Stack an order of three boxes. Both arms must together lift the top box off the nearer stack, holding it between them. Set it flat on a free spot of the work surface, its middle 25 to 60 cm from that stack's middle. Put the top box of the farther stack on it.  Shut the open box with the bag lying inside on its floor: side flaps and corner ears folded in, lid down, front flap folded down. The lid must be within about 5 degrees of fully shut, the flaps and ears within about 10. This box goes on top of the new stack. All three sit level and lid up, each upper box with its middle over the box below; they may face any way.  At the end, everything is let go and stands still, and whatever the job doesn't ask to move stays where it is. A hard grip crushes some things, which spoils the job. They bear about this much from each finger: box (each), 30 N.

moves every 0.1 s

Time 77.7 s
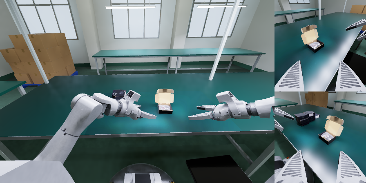C530 R583612382441557557570500572119e613579253 L513613385562557554566500425119e415585278 E500530

B521496500
B521496500
B521496500
B521496500
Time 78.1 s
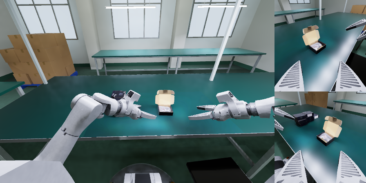C530 R586614384442557558570500571119e615581255 L516615388562557554565500424119e417588281 E500530

B522496500
B522496500
B521496500
B521496500
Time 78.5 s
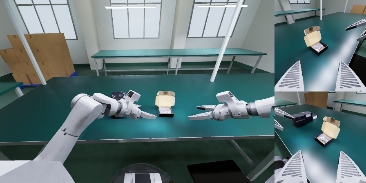C530 R581615384442557558571500571119e609582255 L511616388563557553565500424119e411588283 E500530

B521496500
B521496500
B521496500
B521496500
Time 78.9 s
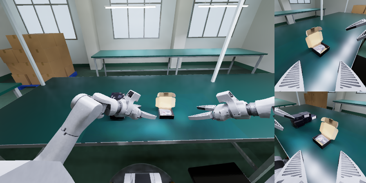C530 R586620383441557557570500572119e615587254 L516621386562557554566500425119e417593279 E500530

B521496500
B521496500
B521496500
B521496500
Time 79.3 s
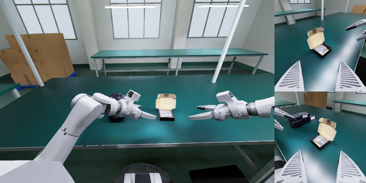C530 R586614382442557558570500571119e615581253 L516615385562557554565500424119e417587279 E500530

B521496500
B521496500
B521496500
B521496500
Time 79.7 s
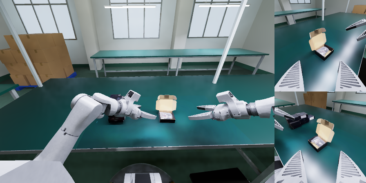C530 R584611384442557558571500571119e612578255 L514612388563557553565500424119e414584282 E500530

B521496500
B521496500
B521496500
B521496500
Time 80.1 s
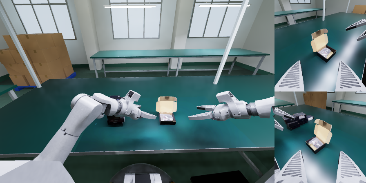C530 R583611382442557558570500571119e613578253 L513611385562557554566500424119e415584278 E500530

B521496500
B521496500
B521496500
B521496500
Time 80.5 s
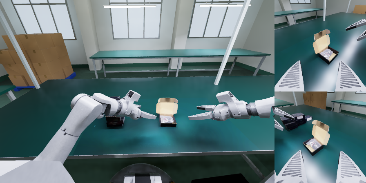C529 R587612386442557558570500571119e617579257 L517613390562557554565500424119e419585283 E500530

B522496500
B522496500
B522496500
B521496500
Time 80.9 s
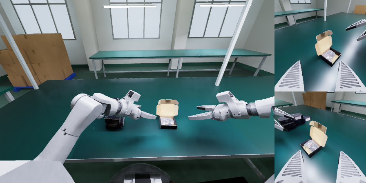C530 R583618385441557557570500572119e613585256 L513619388562557554566500425119e415591282 E500530

B521496500
B521496500
B516496500
B511496500
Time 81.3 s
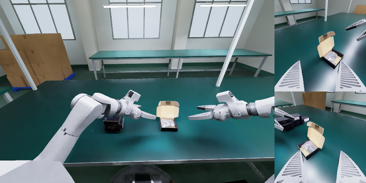C530 R586614381441557557570500572119e616580252 L516614384562557554566500425119e418587277 E500530

B506497500
hold
hold
hold
R503499514 L501500515
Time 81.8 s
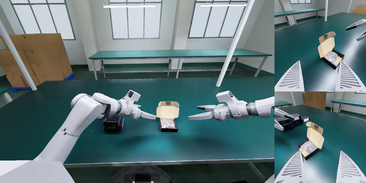C530 R587619383441558557570500572119e617584255 L517619386562557554566500425119e419591279 E500530

R506499528500499500500 L502500530
R507493525 L501499524
R508490528 L501497525
R506495532e503489531 L502500532
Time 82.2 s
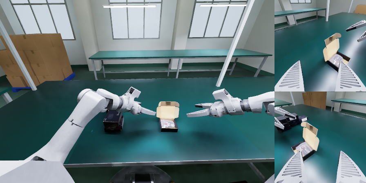C530 R588621392440558555569501573119e617583264 L518619396562557554566500424119e420587286 E500530

R507491526e505489522 L501498525
R508488529 L500498526
R503495534 L502501532
R504492541 L501500539
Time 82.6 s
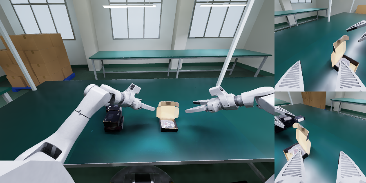C530 R590621403441559555569501572119e616580274 L518620408562557554566500424119e423583294 E500530

R498490538 L506499534
R492491533 L510500528
R478492519 L523499513
R468491508e498502501 L533497502
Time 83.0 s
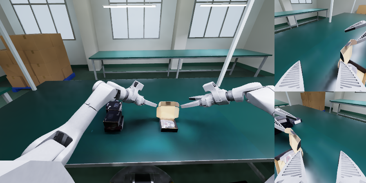C530 R585619413441557557569500572119e613579283 L525620416562557554566500424119e428580301 E500530

R473495501e500502497 L526498497
R488500498 L510500499
R496500499 L501502501
R508498503 L490501506
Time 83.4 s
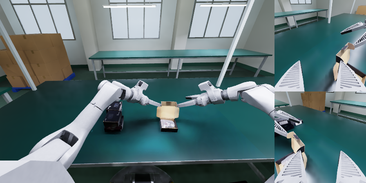C530 R580619413441557557569500572119e612579283 L529619416562557554565500424119e431580303 E500530

R518496507 L480499510e487490505
R519501521 L482504523e492485511
R513506532 L488512533
R505501528 L495510525
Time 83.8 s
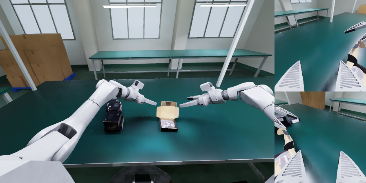C530 R587623420441558556569500572119e610577290 L524622424562557554566500425119e429576306 E500530

R500507514 L499517509
R498523501 L501529498
R498532496 L500537494
R493526484 L503527483
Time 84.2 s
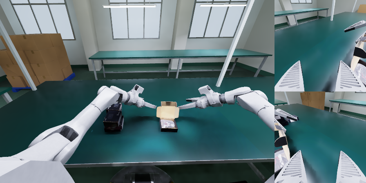C530 R586631420441557557569499572119e607579291 L524631424562556554566500424119e430578304 E500530

R489515474 L506517472
R487504469e518508463 L507506469
R488499469e518503466 L506500471
R489498478 L509498479
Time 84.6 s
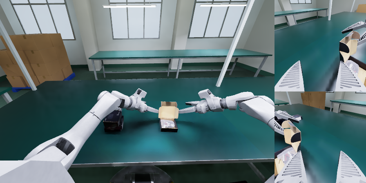C530 R581631411441557557569499572119e612582279 L528631413562556555565501424119e429584298 E500530

R485501486 L511501486
R490500493 L508502493
R496499498 L504503496
R512497502 L488501501
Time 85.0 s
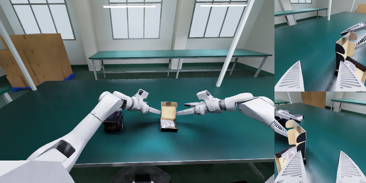C530 R579631408441557557569500572118e613583277 L529631411562557554566501425119e429585297 E500530

R527494505 L473499505
R521493516500499500500 L473497492
R507493525500497499500 L483496474
R499488530502496500500 L489501463
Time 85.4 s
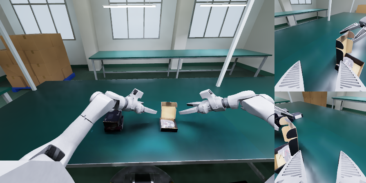C530 R585632413440559554567501574118e611579285 L522628406562556555566501424119e423586292 E500530

R497485530503497501500 L492504461499500501488
R495487528502497501500 L495504460501501502488
R495489523501497500500 L497505465501501502495
R493488518 L504507467503502504474
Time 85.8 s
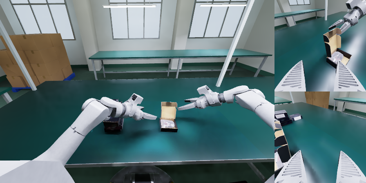C530 R584630421437558552564501577118e605575297 L521627392562556555564505423098e419589281 E500530

R491490512502498500500 L511507467506503505474
R491495508 L512507469507504505490
R491495506500498500500 L514507471508504506476
R490495504e502494505 L517507471509505507475
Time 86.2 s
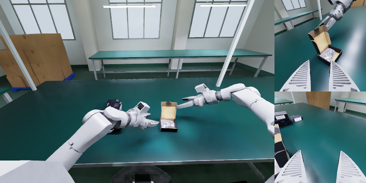C530 R581630423436558550562501578118e603574300 L528630380561555557558518421057e417591275 E500530

R490495503501498500500e504495502 L518505471509505506490
R494493504 L517505473509504506476
R492493505 L518505471509505506474
R491495503500499501500 L516504474509504506489
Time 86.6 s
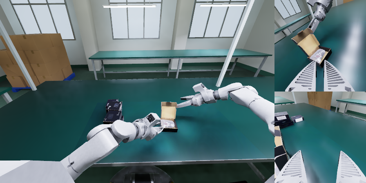C530 R578629424436558550561500579118e604573300 L536631368560553560550533420024e417592272 E500530

R493497502 L509502485506502504500
R493496502500499500500 L507502488504502503475
R493496502 L507502488505502503475
R494496502 L507501489505502503493
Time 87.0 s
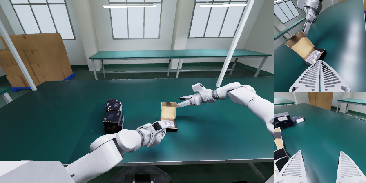C530 R576628424435558549561500579118e604573301 L540632362560551561546541421000e417593271 E500530

R496498502501499500500 L506501491504502502500
R496498501 L504501494503501502500
R496498501e504495501 L503500496503500502500
R496498501e505494501 L503499497
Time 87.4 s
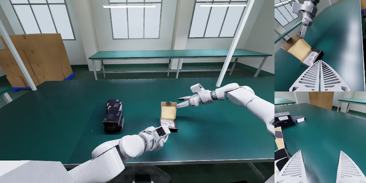C530 R574630423434558549560501580118e604573301 L543633359560550562543545422000e418593271 E500530

R501493504 L502500497502501501500
R499493504 L502499497502501501500
R497494503 L502499496503501502500
R497495503 L501499499
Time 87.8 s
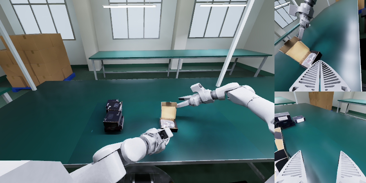C530 R574629424435558549560500580118e605573300 L545633356561550562541547422000e418593272 E500530

R498496502 L498500502
R498497502 L497501503
R498497501 L497501503
R499498501 L498501502
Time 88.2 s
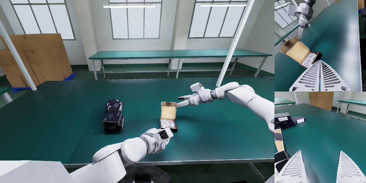C530 R574628424435557549560500580118e605573301 L545633356561549562541548422000e418593272 E500530

L498501502
L498501502
L498501501
L499500501
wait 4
R495498486 L505507501
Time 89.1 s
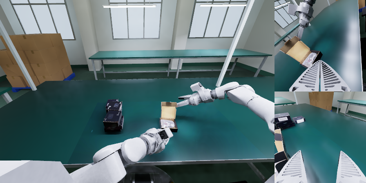C530 R573627424434557550560499580118e606573299 L544634357560550563541548422000e418593272 E500530

R491497472 L510514501
R495505470 L511510499
R494515468 L511509500
R491515466 L513512501501501500500
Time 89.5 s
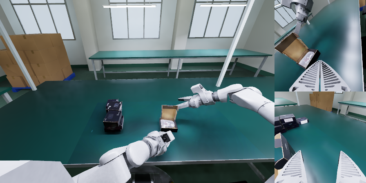C530 R570626415434556550560499580118e613576288 L547639357560550563541548422000e421595272 E500530

R494515473 L511508500
R494522480 L508506502
R492522486 L507508502
R492518488 L506507501
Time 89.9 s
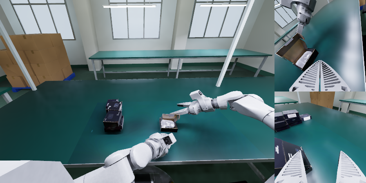C530 R567633407435558549560499580118e615579281 L549643358559550563540549423000e423596272 E500530

R494516494 L505506501
R494515498 L504505501
R496516499 L504505501
R497514498 L504503500
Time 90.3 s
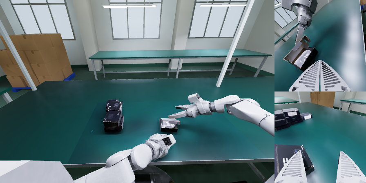C530 R565638407434557549560500580118e613581280 L549646360559550563540549423000e424596273 E500530

R499510499 L504501500
R499509499 L504502500
R500510499 L504503500
R500509500 L504504500
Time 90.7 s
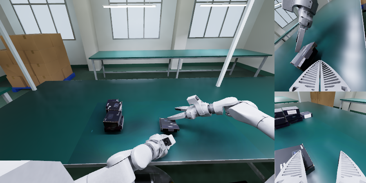C530 R564641407434557549560500580118e612582280 L549648360559550563540550423000e424596273 E500530

R500509500 L504504500
R500508501 L504503500
R500505501 L504501499
R501504500 L504499498
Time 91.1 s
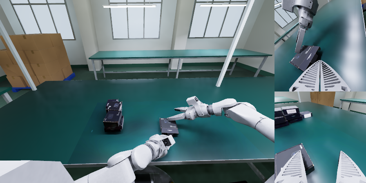C530 R564642407434557549560500580119e611582281 L549649361559550563540550423000e424596273 E500530

R501504499 L504499498
R501503499 L504499498
R502504499 L502499498
R502504499 L501499499
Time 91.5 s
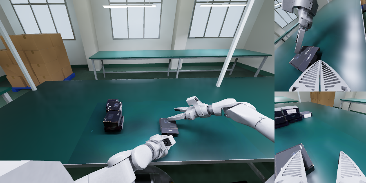C530 R564642407434557549560500580119e611582281 L550649361560550563540549423000e425596273 E500530

R501503499
R501503499
R501503499
R501503499
R501503499
R502503499
R502503499
R501503499 L502502511
R501502499 L504503522
R501502499 L503502522
R502503499 L502500515
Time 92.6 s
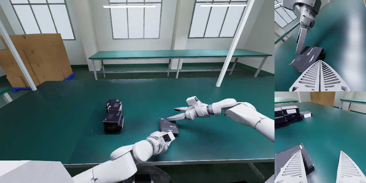C530 R564642407434557549560500580119e611582281 L551650367560550563540549423000e426595276 E500530

R502503499 L500500507
R501503499 L500500503
R501503499 L499496495
R502502499 L498492487
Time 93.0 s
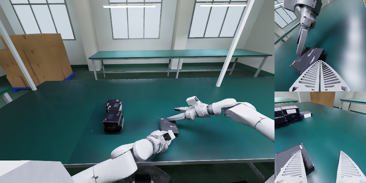C530 R564642407434557549560500580119e611582281 L552648366561549562540549422000e426595277 E500530

R501503499 L497482491
R501503499 L497475499
R501502499 L498483514
R501502499 L498494525
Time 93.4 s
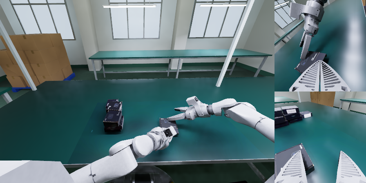C530 R564642407434557549560500580119e611582281 L552641367560550562540549422000e426595278 E500530

R501502499 L498509517
R501502499 L500518505
R501502499 L500520501
R501502499 L501519500
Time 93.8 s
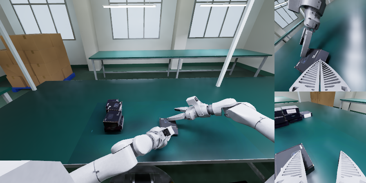C530 R564642407434557549560500580119e611582281 L551646371560549563540549423000e427594279 E500530

R501502499 L501514504
R501502499 L501511507
R501503499 L500507509
R501503498 L498507510
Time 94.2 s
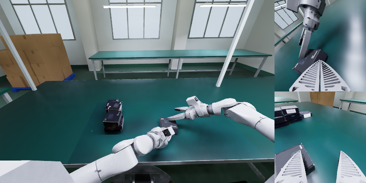C530 R564642408434557550560499580119e611582281 L553647373561548563540549423000e428595280 E500530

R500500500 L500500500500500500500 B500500500
L500500500
L496507499
L497505497
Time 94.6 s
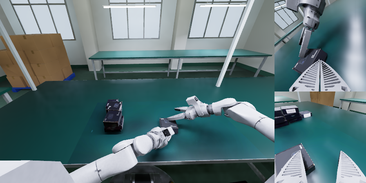C530 R564642408435557550560499580119e611582281 L553647372562548563540549423000e427595280 E500530

L499503497
L498503499
L498503499
L498503499
R500501500 L498505498498499501500
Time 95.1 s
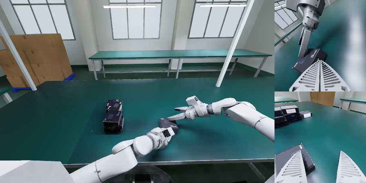C530 R564642408435557549560500580119e611582281 L553648372561548563540549423000e427595279 E500530

R500502500 L499506497497498501500
R500502500 L500507497497498500500
R500502500 L500507498
R500502500 L499505502
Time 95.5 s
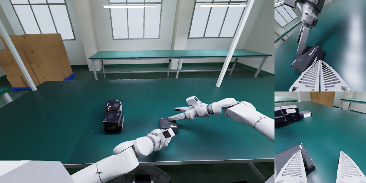C530 R564642408435557549560499580119e611582281 L552650371560550562541547422000e428595279 E500530

R500502500 L500502505
R500502500 L501500507
R500502499 L501499508
R500502499 L501499506
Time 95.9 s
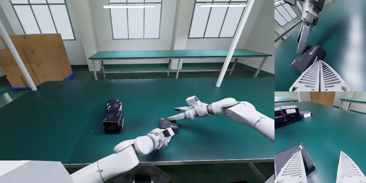C530 R564642408434557549560500580119e611582281 L553651373560550562542547422000e429595280 E500530

L500499504
L500499502
L500499502
R500502499 L500499502
L500499502
L500499502
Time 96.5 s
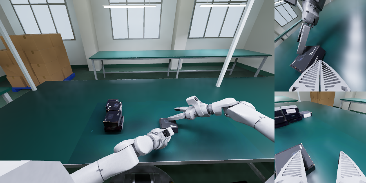C530 R564642408434557549560499580119e611582281 L553651373560550562542547422000e429595280 E500530

hold
hold
hold
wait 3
R500503499 L501499502
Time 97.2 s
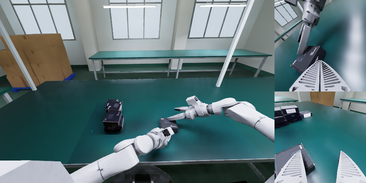C530 R564642408434557549560499580119e611582281 L553650373560550562542547422000e429595280 E500530

R500503499 L502498503
R500503499 L502498505
R500504499 L500500505
R500503500 L499501506
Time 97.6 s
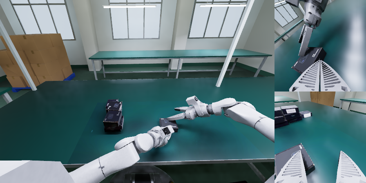C530 R564642408434557549560499580119e611582281 L553649375560550563542547422000e430595281 E500530

R500503499 L500501505
R500503499 L501501503
R500503499
R500503499
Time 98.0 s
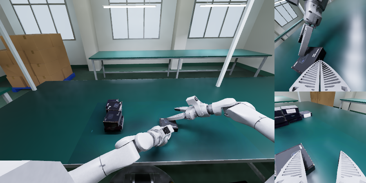C530 R564642408434557550560499580119e611582281 L553650376560550562542546422000e430595282 E500530

R500503499
R500503499
R500503499
R500503499
R500503499
R500503499
R500503499
R500503499
R500503499
R500503499
R500494499 L499495489
R500485499 L499491476499499500500
R507480488 L489490474
R513479477 L480490477
